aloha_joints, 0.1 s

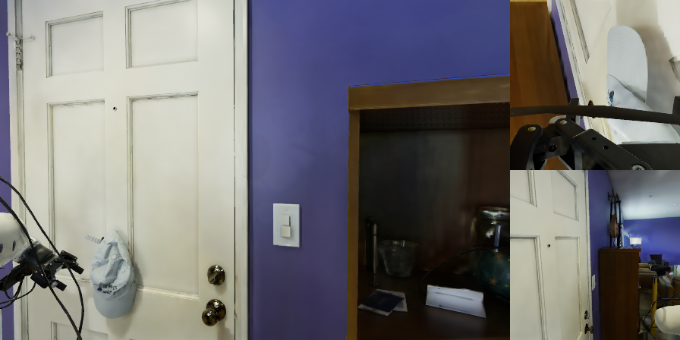R joints -55 -60 115 -119 5 123 128, 370 357 -503, 50 -64 -58, 86 46 23, 87. Camera -168 -707 -109, 84 54 -3, 54 -84 0
[-0.954, -1.054, 2.003, -2.073, 0.085, 2.142, 2.232, 1.00]

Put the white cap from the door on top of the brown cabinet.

[-1.056, -1.174, 2.063, -1.924, 0.142, 2.060, 2.301, 1.00]
